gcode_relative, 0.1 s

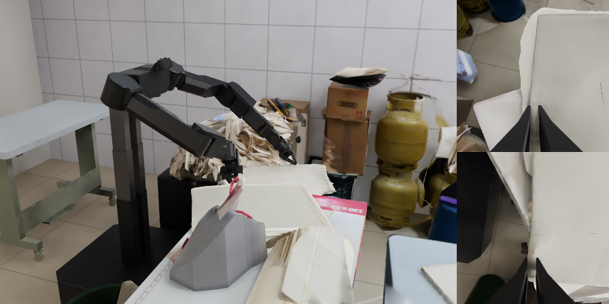R 374 91 -79, 6 14 -99, 95 28 10, 8. L 578 456 -67, 63 13 -76, 23 -97 3, 8. Camera 993 -1667 769, -32 88 -34, 94 34 0

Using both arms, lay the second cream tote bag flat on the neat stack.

T1 G91 G1 X-0.6 Y0.1 Z0.1 A0.0 B0.0 C0.0 S0.0
T2 G91 G1 X0.3 Y-0.6 Z0.5 A0.0 B0.0 C0.0 S0.0
